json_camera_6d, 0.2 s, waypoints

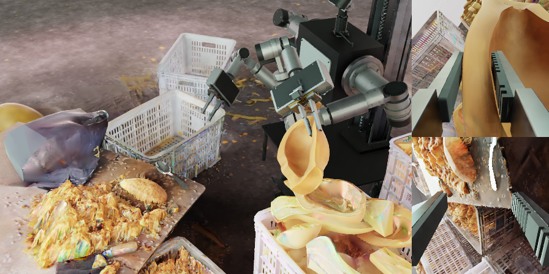R 4 -91 2059, -50 83 -23, 50 50 71, 46. L 276 -20 1304, 15 81 -57, -73 48 49, 20. Camera 1583, 0 -83 -56
{"right": {"position": [0.004, -0.091, 2.059], "rotation": [-0.710, -0.238, 0.662, 0.497, 0.496, 0.712], "gripper": 0.046}, "left": {"position": [0.276, -0.020, 1.304], "rotation": [-0.667, -0.344, -0.661, -0.731, 0.477, 0.489], "gripper": 0.020}}

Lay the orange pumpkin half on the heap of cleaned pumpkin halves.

{"right": {"position": [0.004, -0.092, 2.059], "rotation": [-0.710, -0.238, 0.663, 0.498, 0.497, 0.711], "gripper": 0.046}, "left": {"position": [0.310, -0.014, 1.302], "rotation": [-0.560, -0.324, -0.763, -0.769, 0.545, 0.334], "gripper": 0.000}}
